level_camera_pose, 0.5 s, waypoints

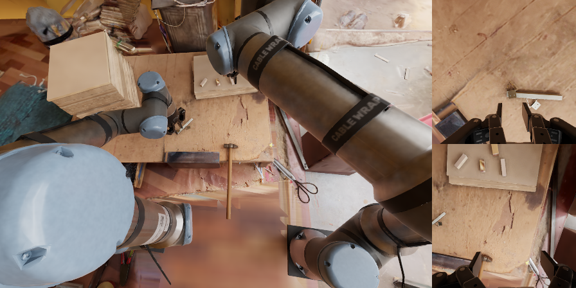R 77 515 454, 0 100 0, 98 0 19, 87. L -225 720 369, 0 100 0, 61 0 79, 34. Camera 767, -6 93 37, 100 7 0
R519629363500600500598500519087 L444680342500600500561500579034

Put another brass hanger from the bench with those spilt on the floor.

R519629363500600500598500519088 L442687344500600500561500579033
